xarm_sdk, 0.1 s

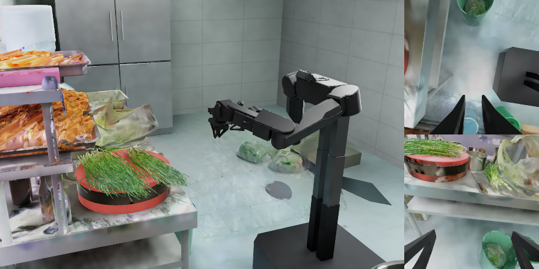R 465 -301 183, 95 -6 -30, -2 -99 15, 99. L 633 -60 222, 6 -33 -94, -99 -16 0, 21. Base. Camera 1368 1661 909, -34 -88 -34, -93 36 0
right.set_servo_cartesian([464.7, -301.4, 183.3, 153.8, -70.8, 23.7])
right.set_gripper_position(840)
left.set_servo_cartesian([632.8, -60.5, 221.9, -179.9, -19.5, -80.6])
left.set_gripper_position(178)
base.move(0.0, 0.0, 0.0)

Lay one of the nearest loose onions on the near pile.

right.set_servo_cartesian([464.8, -301.4, 183.4, 153.8, -70.8, 23.7])
left.set_gripper_position(175)
base.move(9.9, -1.3, 0.0)
